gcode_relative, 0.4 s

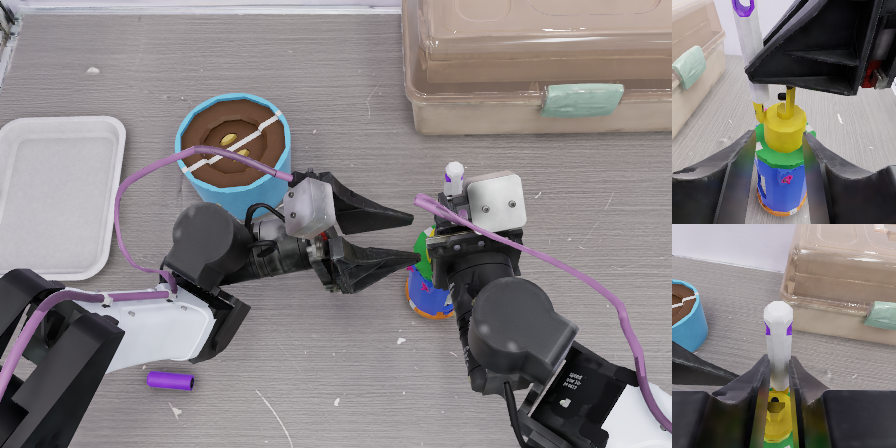R 319 -76 228, 99 16 -6, 16 -99 6, 16. L 300 -29 184, 14 -98 14, -99 -15 0, 39. Camera 0 8 856, 42 4 -90, 2 -100 -4

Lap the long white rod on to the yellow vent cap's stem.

T1 G91 G1 X1.2 Y-0.6 Z0.7 A-0.1 B0.0 C-0.1 S0.6
T2 G91 G1 X0.0 Y0.0 Z0.0 A0.0 B0.0 C0.0 S37.8
